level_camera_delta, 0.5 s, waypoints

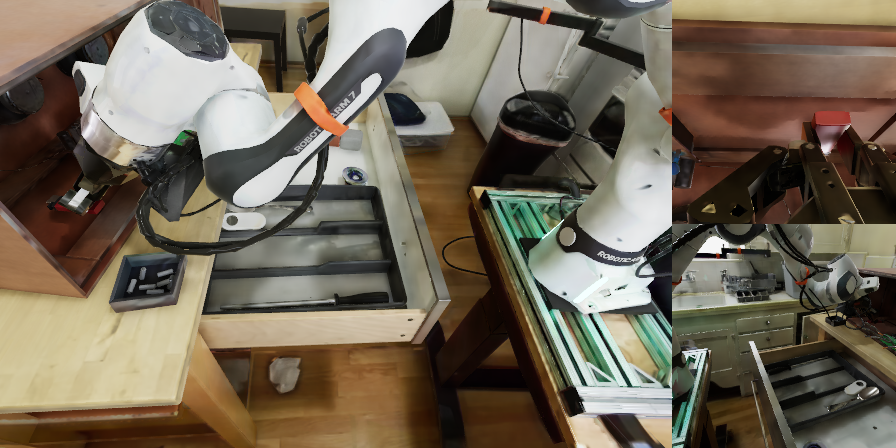R -358 363 350, -68 73 6, -9 0 -100, 23. Camera 414, 4 74 67, 100 -6 0

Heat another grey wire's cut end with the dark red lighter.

R470517497500499501477
